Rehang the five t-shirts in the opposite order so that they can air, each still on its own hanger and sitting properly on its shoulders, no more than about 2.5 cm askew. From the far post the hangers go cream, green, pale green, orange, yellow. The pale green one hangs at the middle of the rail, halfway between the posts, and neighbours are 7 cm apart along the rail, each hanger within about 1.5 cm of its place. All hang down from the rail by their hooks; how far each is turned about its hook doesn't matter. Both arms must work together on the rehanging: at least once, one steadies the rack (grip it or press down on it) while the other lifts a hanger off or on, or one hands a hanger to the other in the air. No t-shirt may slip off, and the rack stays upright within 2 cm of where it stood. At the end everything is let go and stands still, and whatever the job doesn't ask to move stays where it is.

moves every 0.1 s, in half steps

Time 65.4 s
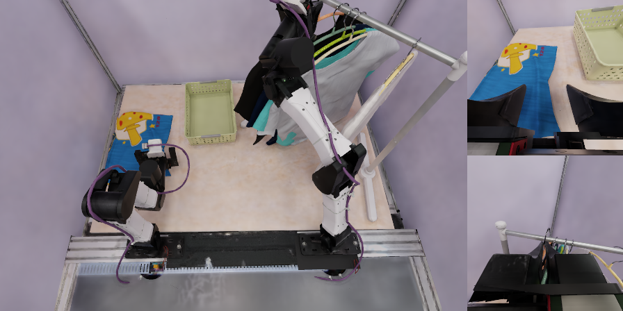C562 R550593404556461574576487436006 L420723379483517597598512515092

R494506508
R495504507
hold
hold
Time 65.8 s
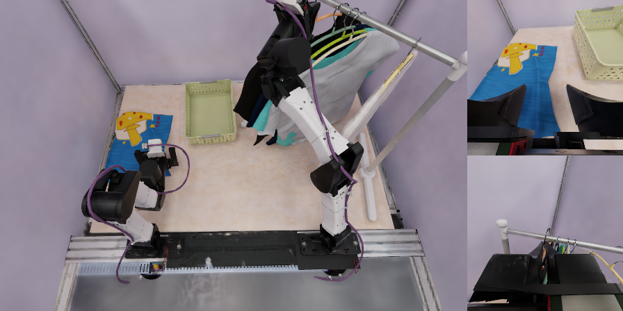C562 R549594406555461574576486436006 L420723379483517597598512515092

R501496499
hold
hold
R480500505503496497495
R458504510504492496495
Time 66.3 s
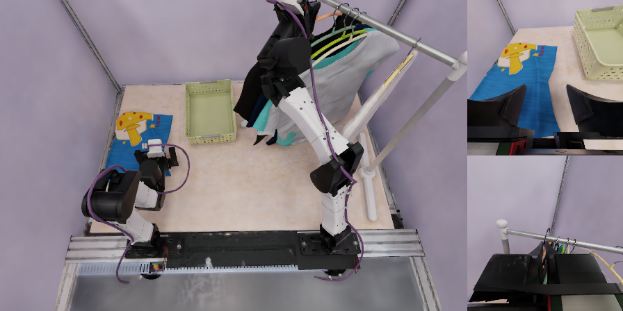C562 R549594405555461574576487436006 L420723379483517597598512515092

R430508514506488495495
R406512517506484492495
R411512515505486490495
R412508504505484490495
